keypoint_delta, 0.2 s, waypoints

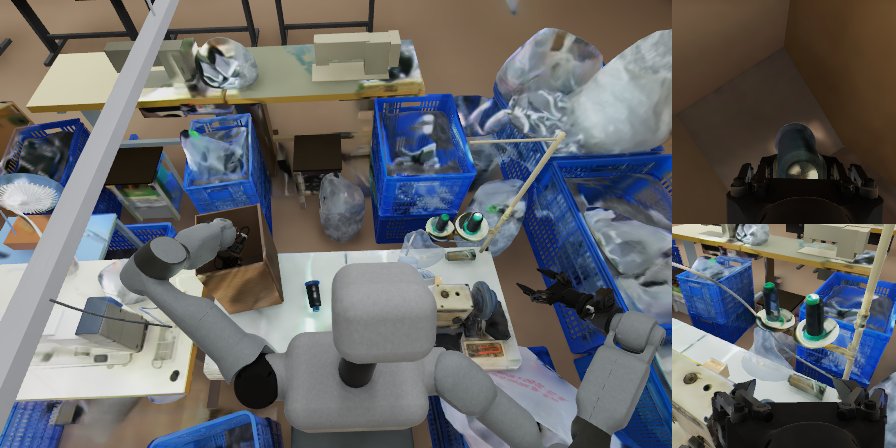R 577 1051 455, -42 56 71, 85 -3 53, 89. L -418 1257 563, -3 100 -6, -33 -7 -94, 49. Camera 1421, -2 85 53, 100 3 0

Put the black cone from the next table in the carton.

L500521500514503540486497460
